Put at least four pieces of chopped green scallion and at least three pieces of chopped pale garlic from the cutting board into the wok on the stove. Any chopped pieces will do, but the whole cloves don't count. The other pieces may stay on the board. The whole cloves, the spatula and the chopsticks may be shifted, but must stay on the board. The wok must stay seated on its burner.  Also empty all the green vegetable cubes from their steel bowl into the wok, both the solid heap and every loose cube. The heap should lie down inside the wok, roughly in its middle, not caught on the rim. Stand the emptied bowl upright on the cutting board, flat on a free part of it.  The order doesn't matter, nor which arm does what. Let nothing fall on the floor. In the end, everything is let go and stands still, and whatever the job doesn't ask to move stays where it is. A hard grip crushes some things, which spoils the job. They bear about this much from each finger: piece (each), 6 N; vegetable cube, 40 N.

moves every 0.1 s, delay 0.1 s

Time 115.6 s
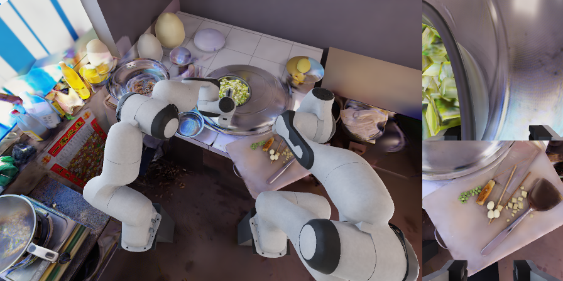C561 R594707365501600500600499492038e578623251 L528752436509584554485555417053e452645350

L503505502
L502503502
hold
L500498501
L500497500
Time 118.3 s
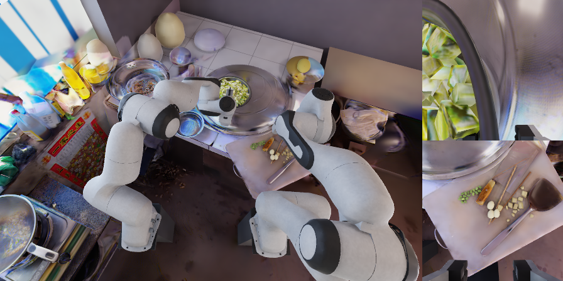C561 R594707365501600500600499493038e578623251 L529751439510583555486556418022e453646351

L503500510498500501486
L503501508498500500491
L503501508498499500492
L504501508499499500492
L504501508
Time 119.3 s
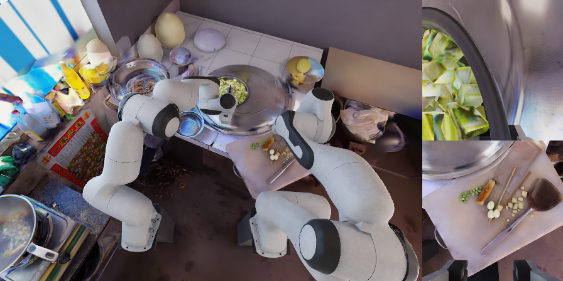C561 R594707365501600500600499493038e578623251 L529751441509584554486555417008e453647352

L502501501
hold
L501501499
L501501498
L501501498
L501501498
L501501498
L501501498
L501501498
L501501498
L501501498
L501501498
L501501498
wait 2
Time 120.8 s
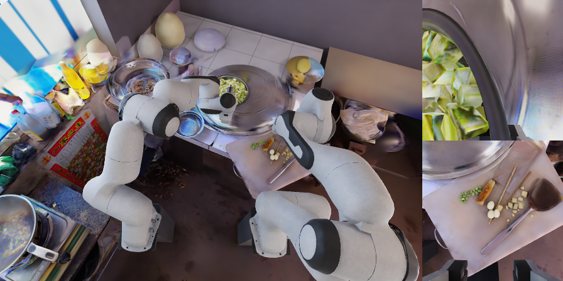C561 R594707365501600500600499493038e578623251 L530751442509584554485555418008e453648353

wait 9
L499496500
L499493500
L499484500502500500493
L499474501503500499493
L499468501504500499493
L499463500505500499493
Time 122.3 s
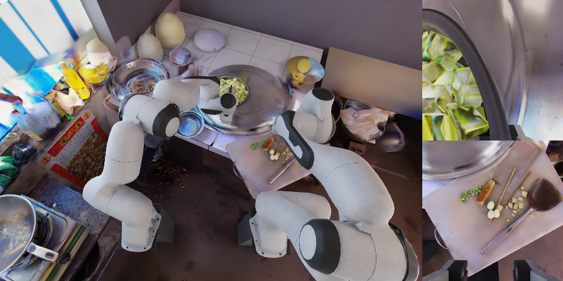C561 R594707365501600500600499493038e578623251 L530751442509584554485555418008e453648352

L498463500505500499492
L497463500505500499492
L496465500504500499491
L495468500504500500491
L495470500504500500491
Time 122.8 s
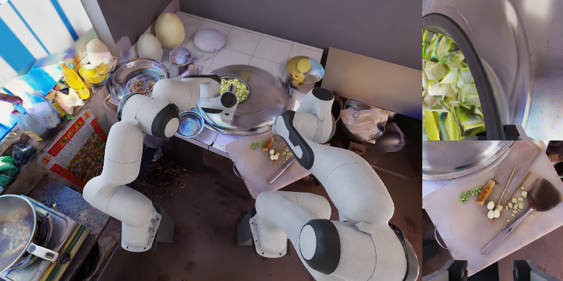C561 R594707365501600500600499493038e578623251 L531747441510583555485556419010e453646351

L495472501504499500491
L495472501503499500490
L495472501504499500490
L495473501503499500490
L495474501503499500490
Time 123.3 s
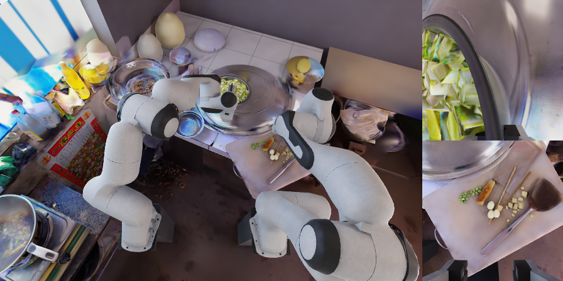C561 R594707365501600500600499493038e578623251 L531746441510582556485557419011e452645351

L495479502
L496486502
L497494501
L498501501
L500505501
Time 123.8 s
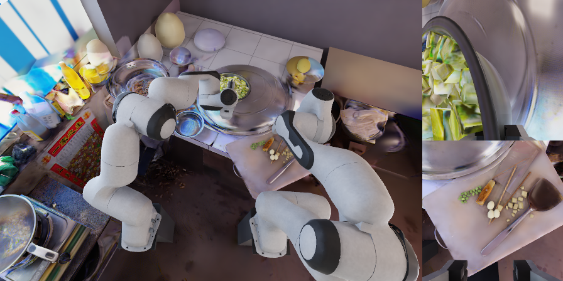C561 R594707365501600500600499493038e578623251 L530738441510581558485559421012e451641348

L501505501
L503504502
L504502503
L504502503
L504502503
L504499503
L504495502
L502484501501501499490
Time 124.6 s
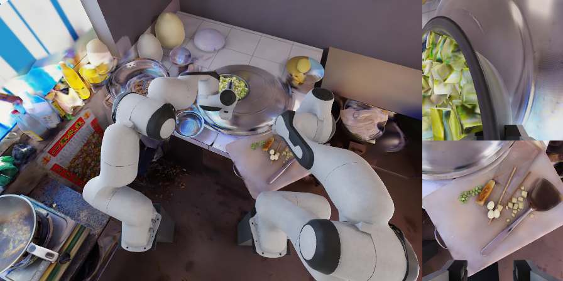C561 R594707365501600500600499493038e578623251 L529739441509581558486558420012e450641347

L500475499502501499490
L492461494503501499490
L484450488503501499490
L469441480503501500490
L456436473503501501490
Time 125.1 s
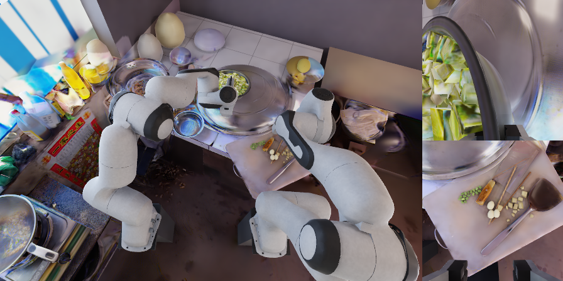C561 R594707365501600500600499493038e578623251 L529731442511579560488561422012e448637344

L440442468502497501490
L428449464502494501490
L418463462501490501490
L414474462500487501490
L412482463499484501490
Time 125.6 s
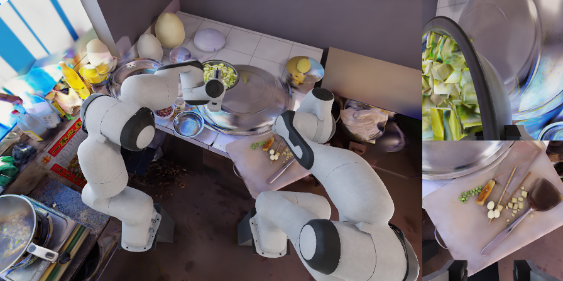C561 R594707365501600500600499493038e578623251 L509713436505577563494563423012e438624329

L412485464500482500490
L413484465500482500490
L414483465501481500490
L415481465501481500490
L415481465501480500490
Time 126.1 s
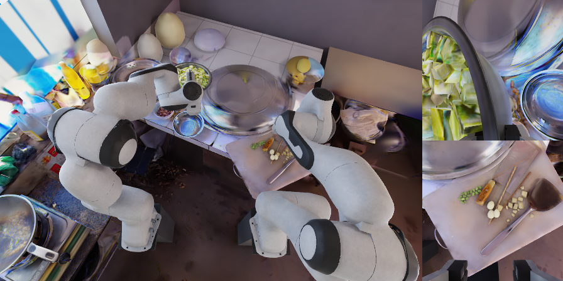C561 R594707365501600500600499493038e578623251 L478710428491578562512562423012e430616312

L416481463501480500490
L417482462501479501490
L418483461501478501490
L420484460501477501490
L421485458502476501490
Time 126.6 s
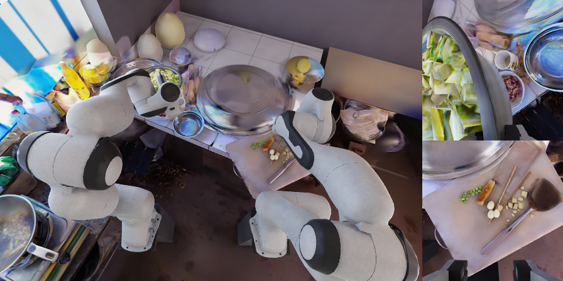C561 R594707365501600500600499493038e578623251 L447706419474579556532562428012e424614295

L422486457502475501490
L423487455502474501490
L425488454502473500490
L426489453502472501490
L427490452501472501490
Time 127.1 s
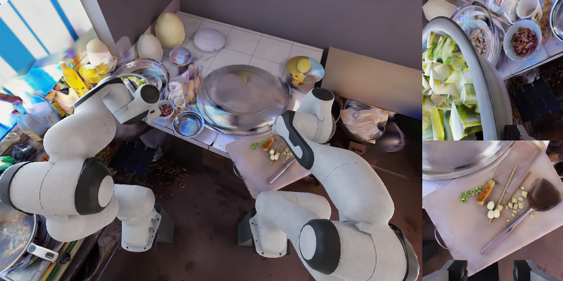C561 R594707365501600500600499493038e578623251 L417704406457578544554562443012e422615280

L428491451501471501490
L429492452501471501490
L430492452501470501490
L430493452501470501490
L432493451501471502490
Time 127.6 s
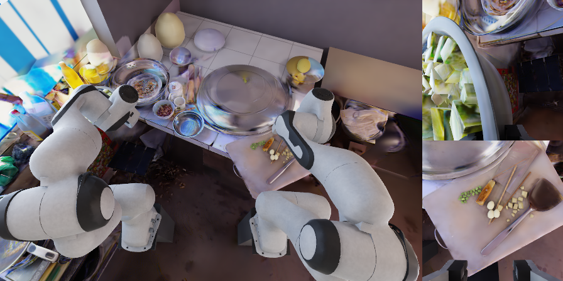C561 R594707365501600500600499493038e578623251 L389703391443579524572562468012e423617270

L433493450501471502490
L437492445501472502490
L440491442500473502490
L445490437500475503490
L449489433500477503490
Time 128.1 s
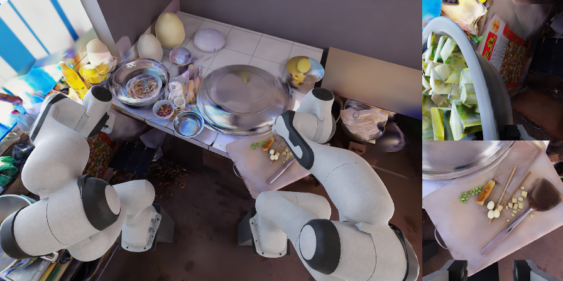C561 R594707365501600500600499493038e578623251 L364702372439579501579561499012e428619265

L456488429499479504490
L460488425499481504490
L467487422499483504490e528525459
L471487419499485504490e531529458
L475487418499486504490
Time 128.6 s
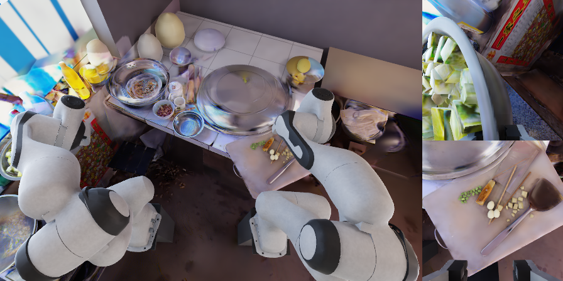C561 R594707365501600500600499493038e578623251 L347700347442580483576560522012e434623258

L476486418498488503490
L477486418498488503490
L477486419497488503490
L478486422497489503490
L478487426497490503490
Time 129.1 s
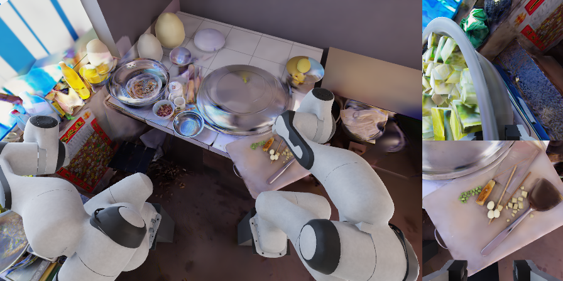C561 R594707365501600500600499493038e578623251 L336698317447580472569560539012e445632249

L480488435496491503490
L482488443496493502490
L484488455495495502490
L485487464495497502490
L487487474495498502490e501502498
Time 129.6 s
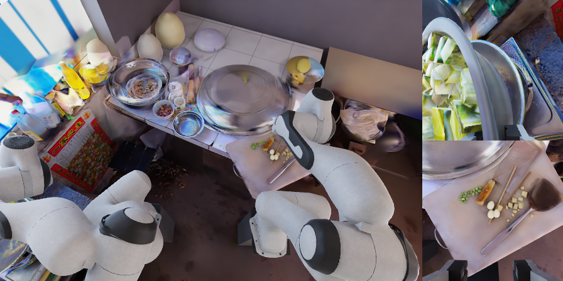C561 R594707365501600500600499493038e578623251 L330697295451580465563560550012e453636248

L489487481495500502490e499501498
L491488487495501502490
L492488491495502502490
L493488494495502502490
L494489495494503502490
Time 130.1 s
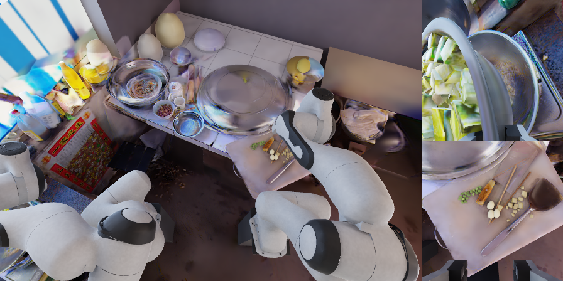C561 R594707365501600500600499493038e578623251 L328696289453580464561560553012e454636248

L494489495494503502490
L495489495494503502490
L495489496495503501490
L496490497496502501490
L497492498497501501490
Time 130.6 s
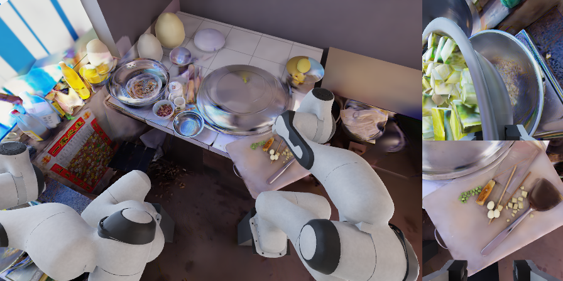C561 R594707365501600500600499493038e578623251 L327695288452579462561561550012e454636248

L499495500
L500498502
L501500503
L501501502
L501501502
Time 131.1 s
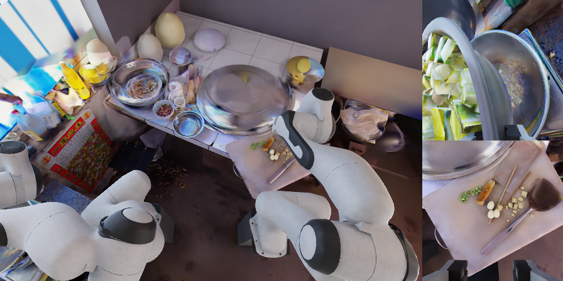C561 R594707365501600500600499493038e578623251 L327693288450577461561563548012e454636248

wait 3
L504502496498500498490
L508502491496500496490
L517502480490500490490
L525502471486500485490
L531501465483500482490
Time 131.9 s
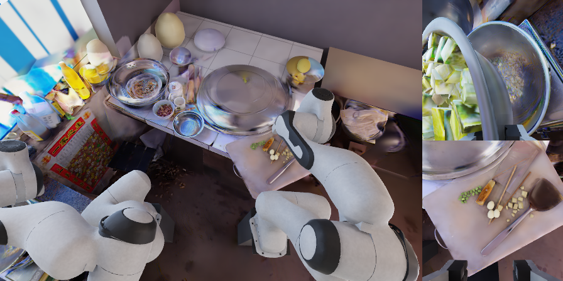C561 R594707365501600500600499493038e578623251 L329693285455577455564563544012e454636248

L533500462482500480490
L530500467483499481490
L527500473484499481490
L522501479485499481490
L518501483485499481490
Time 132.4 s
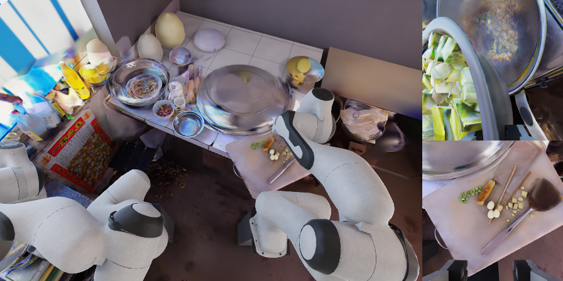C561 R594707365501600500600499493038e578623251 L338692273473572437577556531012e457636251

L515501484484498481490
L513499484483497481490
L511497486482497480490
L508495487482496480490
L505494490482496480490
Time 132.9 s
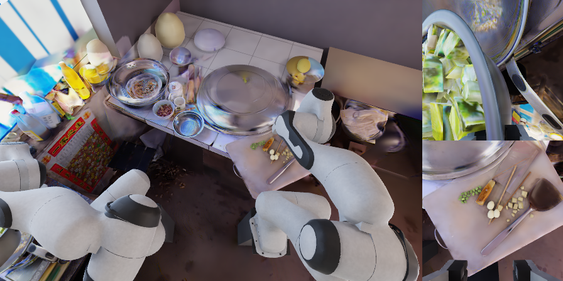C561 R594707365501600500600499493038e578623251 L344691267487562422587544521012e454631255

L503494493482496481490e468472530
L501494495484496483490e468475528
L502494495485495485490
L500495496489496488490
L499496497491497491490
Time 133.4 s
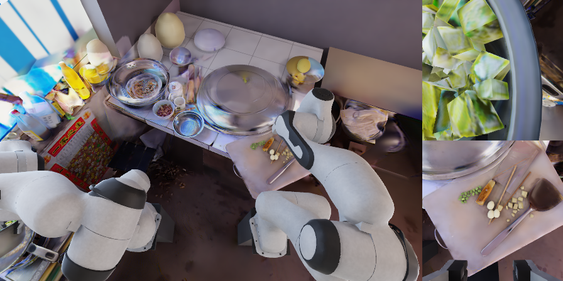C561 R594707365501600500600499493038e578623251 L346689265499546411594531515013e447624262

L499498497494497493490
L500498497495497495490
L501499497497497496490
L501499497498497497490
L502500497498498497490
